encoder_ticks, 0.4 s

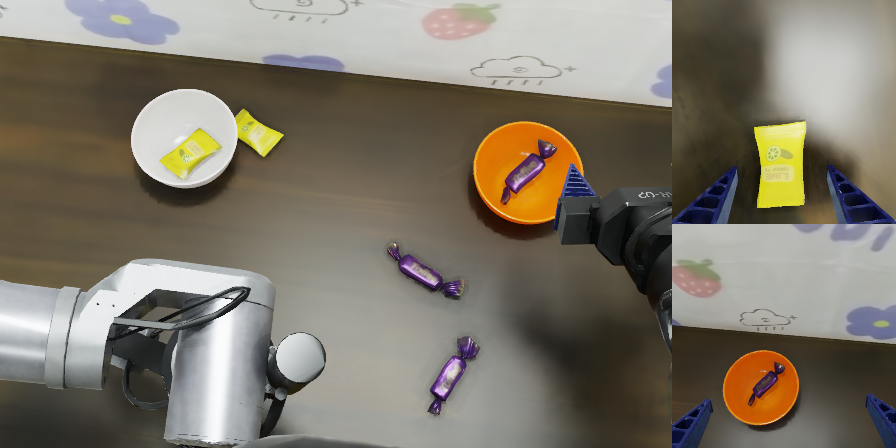R joints -12 -7 -6 -138 -14 88 -92, 442 -214 230, 80 13 -59, 15 -99 -1, 103. L joints -55 43 -78 -114 48 89 -72, 243 141 16, 5 20 -98, 96 -26 0, 62. Camera 133 4 880, 33 4 -94, 12 -99 0
1914,1966,1975,480,1892,3046,1003,103,1426,2536,1158,749,2597,3056,1224,62

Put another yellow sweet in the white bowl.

1914,1966,1975,480,1892,3046,1003,103,1426,2538,1158,748,2598,3056,1224,21
